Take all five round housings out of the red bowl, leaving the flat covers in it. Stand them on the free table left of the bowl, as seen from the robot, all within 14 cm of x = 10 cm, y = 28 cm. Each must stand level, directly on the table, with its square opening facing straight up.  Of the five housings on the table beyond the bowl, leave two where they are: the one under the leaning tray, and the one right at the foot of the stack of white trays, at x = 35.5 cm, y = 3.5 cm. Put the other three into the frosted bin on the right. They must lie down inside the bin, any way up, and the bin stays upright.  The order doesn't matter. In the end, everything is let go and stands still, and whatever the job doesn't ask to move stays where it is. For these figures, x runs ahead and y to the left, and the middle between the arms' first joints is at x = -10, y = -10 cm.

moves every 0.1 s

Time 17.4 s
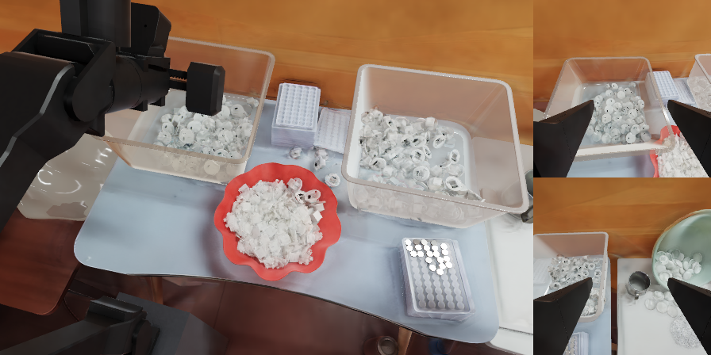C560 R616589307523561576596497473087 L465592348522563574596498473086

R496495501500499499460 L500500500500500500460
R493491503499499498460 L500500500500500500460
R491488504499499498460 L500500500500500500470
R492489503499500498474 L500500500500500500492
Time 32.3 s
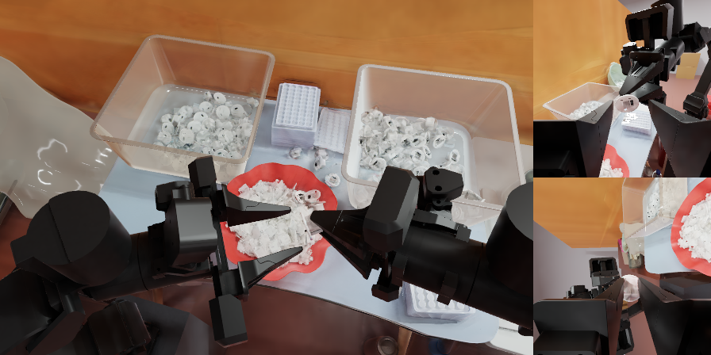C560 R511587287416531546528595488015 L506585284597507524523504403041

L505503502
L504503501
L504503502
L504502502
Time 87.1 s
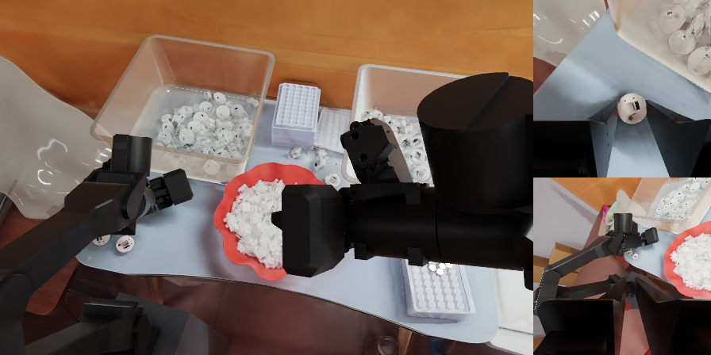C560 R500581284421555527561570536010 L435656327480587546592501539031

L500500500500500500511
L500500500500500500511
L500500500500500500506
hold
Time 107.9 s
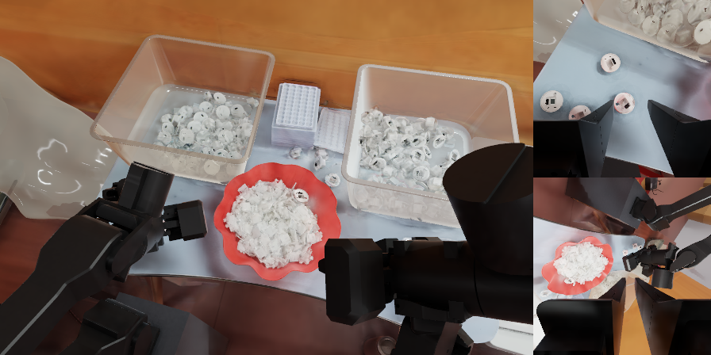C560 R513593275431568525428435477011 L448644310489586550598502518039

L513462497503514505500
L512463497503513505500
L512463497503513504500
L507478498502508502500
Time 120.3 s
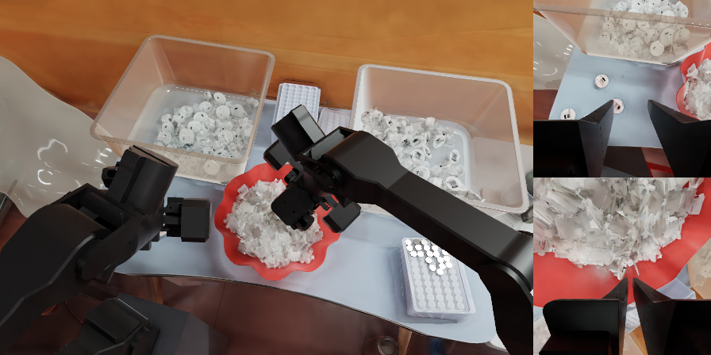C560 R515644327489592538432465565006 L453629310494583556600508499039

R503499496498502502500
R503499497498501502506
R502499496498501502506
R502498496498502502500
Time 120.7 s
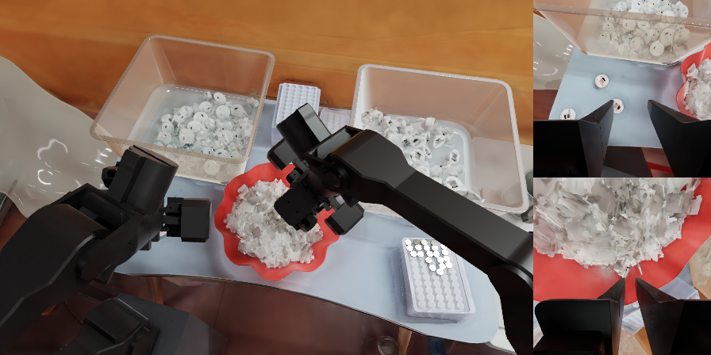C560 R515643325487592536434465567012 L453629310494583556600508499039

R503498496498502502500
R502498496498501502500
R502499496498501502500
R503499496498502502500
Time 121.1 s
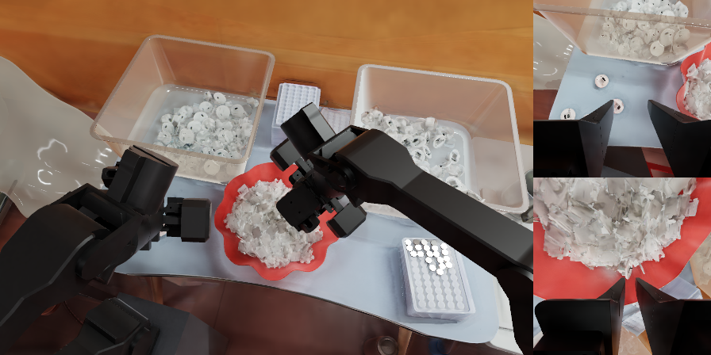C560 R516642324485593534437465569012 L453629310494583556600508499039

R503499496498502502500
R503498496498502502500
R502499496
R502499498
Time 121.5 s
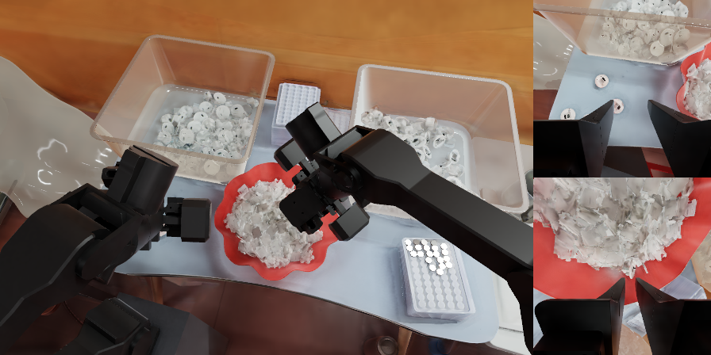C560 R517642322484593532439465571012 L453629310494583556600508499039

hold
hold
hold
R498505503500499500500
R495510505501498501500
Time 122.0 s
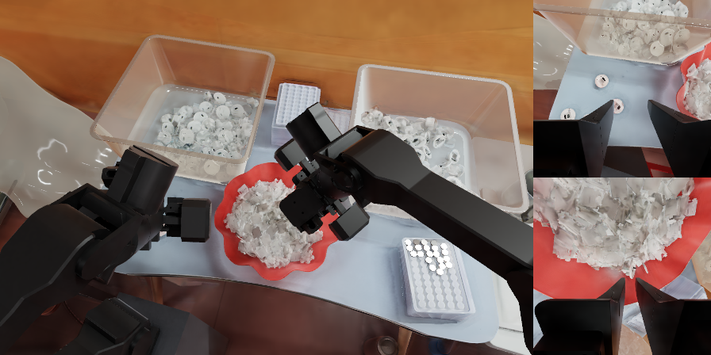C560 R517642323483593532439465571012 L453629310494583556600508499039

R494511506
R495512505
R497513505
R497511505
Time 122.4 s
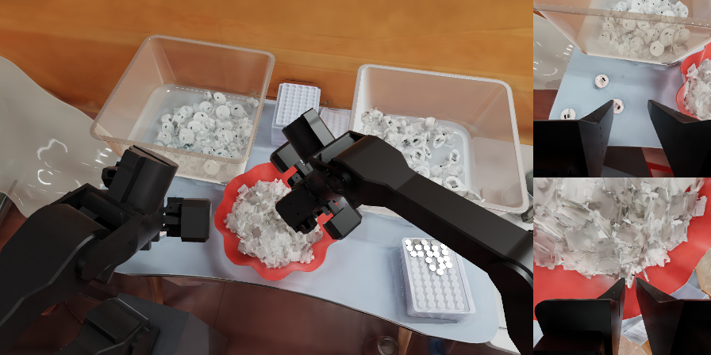C560 R515647325482593533438464570012 L453629310494583556600508499039

R499506503500500500495
R500502500500500500495
R500500500500500500495
hold
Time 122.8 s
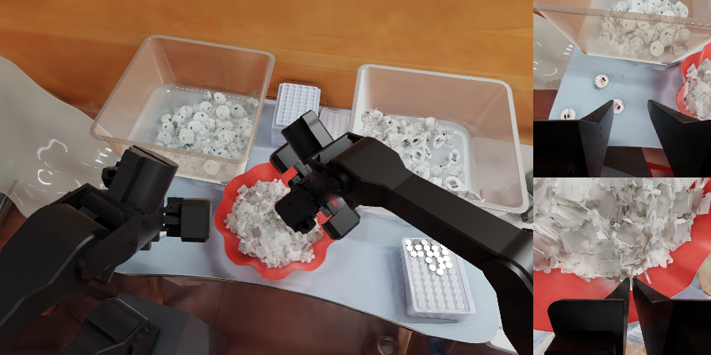C560 R515648325482593533438464570002 L453629310494583556600508499039

hold
hold
hold
R499490505500500499507
R497478511
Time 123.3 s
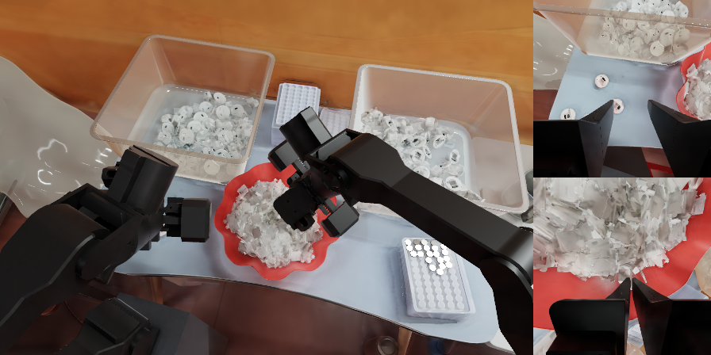C560 R514646326483593532438464570001 L453629310494583556600508499039

R498470498504493502500
R499470481507486504500
R498471474508483504500
R498469474508483504500
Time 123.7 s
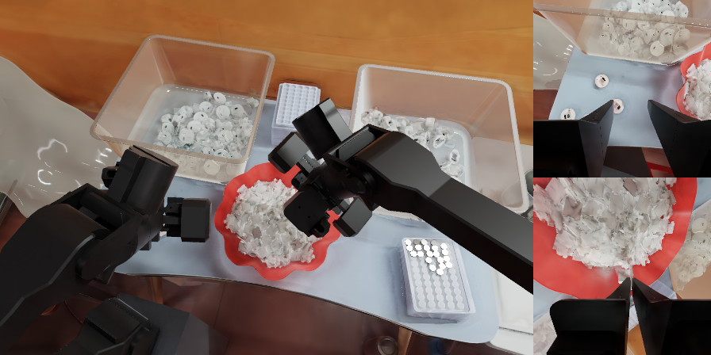C560 R514634320473589536429456555001 L453629310494583556600508499039

R499470473508484504500
R499470473508484504500
R498470473508483504500
R498469473509483504500
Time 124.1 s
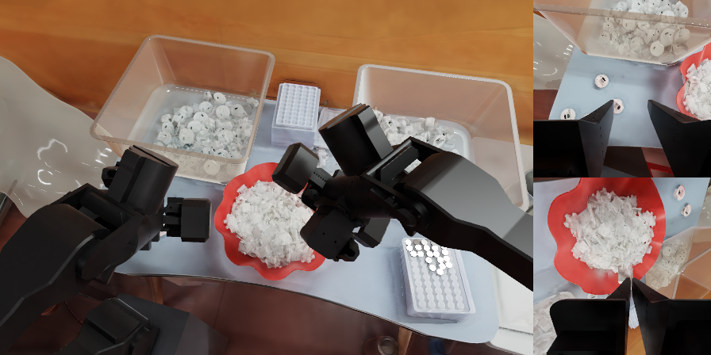C560 R513622309459583537422447532001 L453629310494583556600508499039

R499469473509483505500
R499470473508484505500
R499470472508484504500
R499470473508484504500
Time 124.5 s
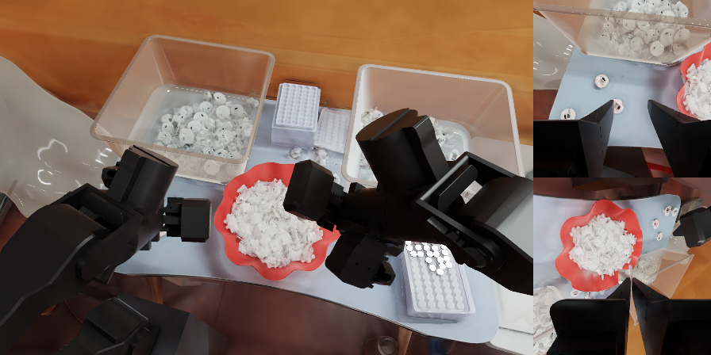C560 R513610298445576535421439508001 L453629310494583556600508499039

R499482483505490502500
R500494495502496501500
hold
hold
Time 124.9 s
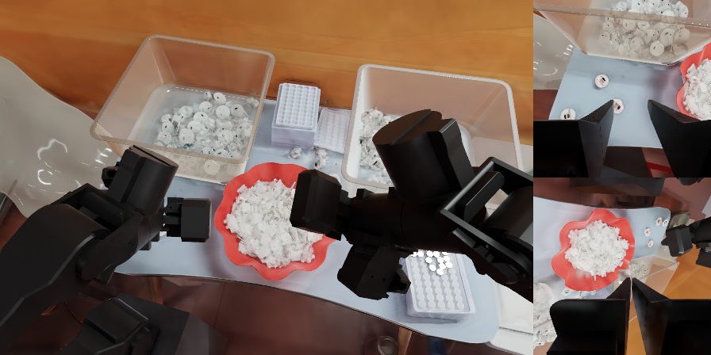C560 R513607296442574534421438501001 L453629310494583556600508499039

hold
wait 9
R493491489502494500500
R481472465506479502500
R473458445511468504500
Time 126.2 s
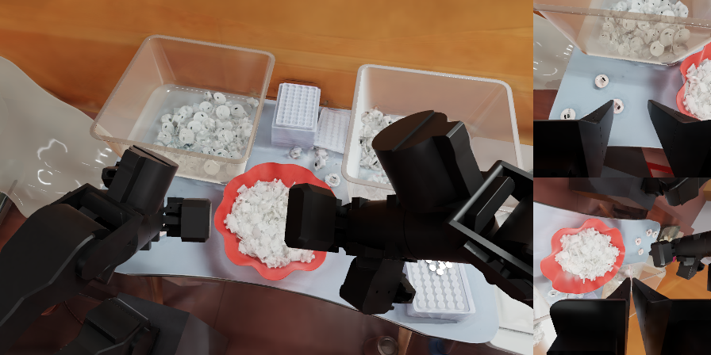C560 R508600287435571527424437483001 L453629310494583556600508499039

R479464451510472504500
R491482476505486502500
R499497495
hold
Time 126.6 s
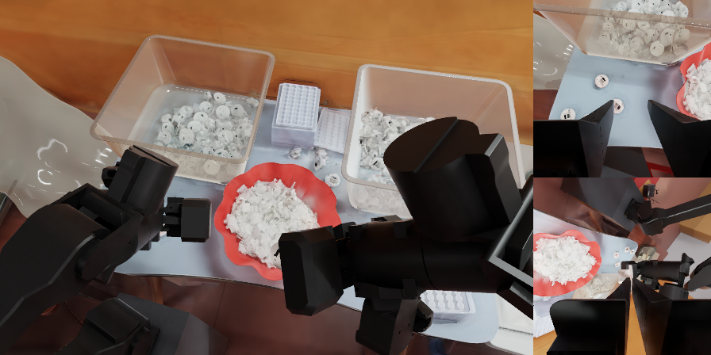C560 R504592278429568518431437465001 L453629310494583556600508499039

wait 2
L507496500502504498500
L526488498505517494500
L549475493511532488500
L566460482518546485500
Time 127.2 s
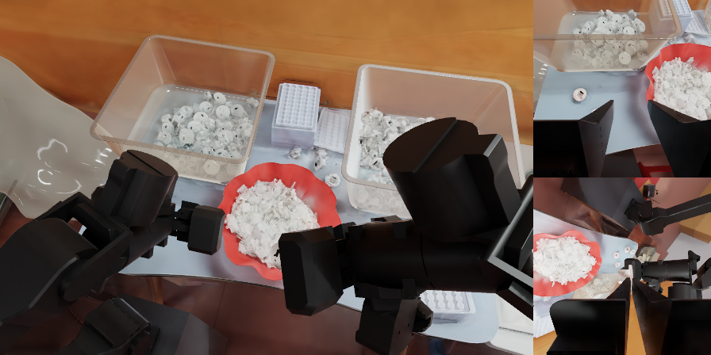C560 R504593278429568518431437465001 L466623308521576562595498470039

L570449468523553483500
L563441454527555482500
L547443447527550483500
L530451449524539486500
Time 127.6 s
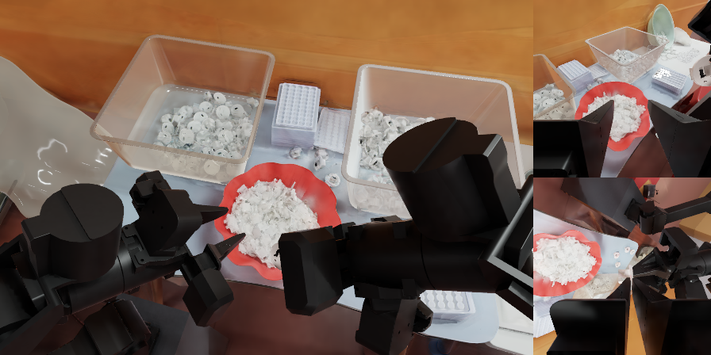C560 R504593278429568518431437465001 L487604293573547549556498417039

L515469465515524490500
L505486486506510495500
L500497497
hold
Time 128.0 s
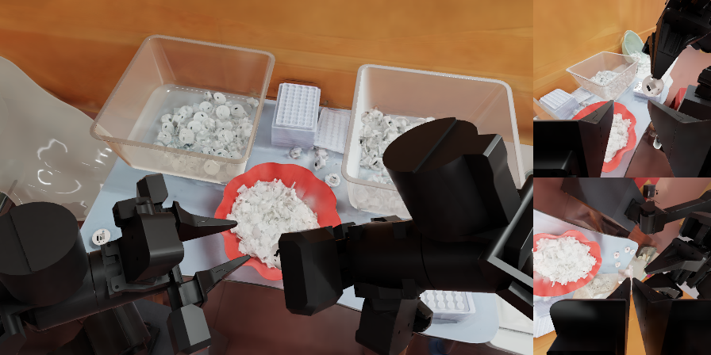C560 R504593278429568518431437465001 L491595284587532537537506407039

hold
hold
hold
L506499498505504500500
L517496490517513499500
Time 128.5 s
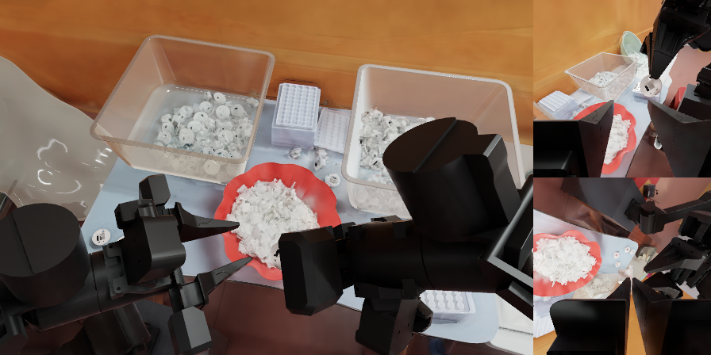C560 R504593278429568518431437465001 L493594283589530534533510406039

L524492483527520497500
L519494485523518497500
L509497493511508498500
L502499498502502500500
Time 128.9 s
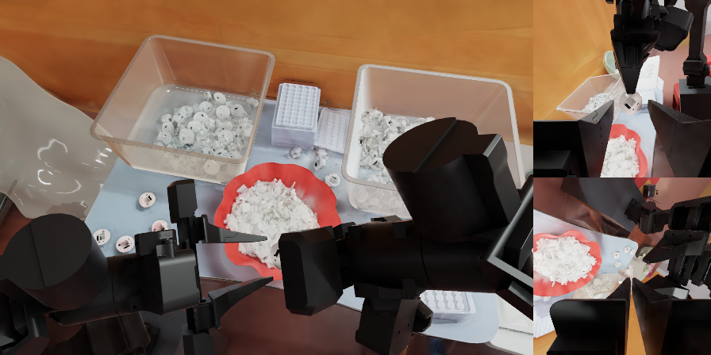C560 R504593278429568518431437465001 L499593278595520523516533407039

hold
hold
hold
hold
L502500500
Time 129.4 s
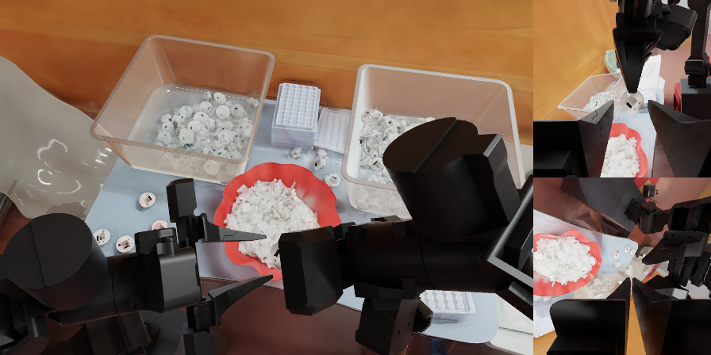C560 R504593278429568518431437465001 L499593279595520523516533407039

L504501501
L505502501
L505503502
L504503501
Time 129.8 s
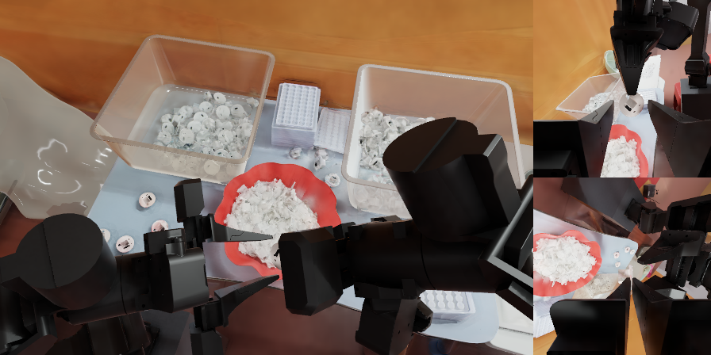C560 R504593278429568518431437465001 L500593279595520523516533407039

L504503501
L504502501
L505502502
L504502501
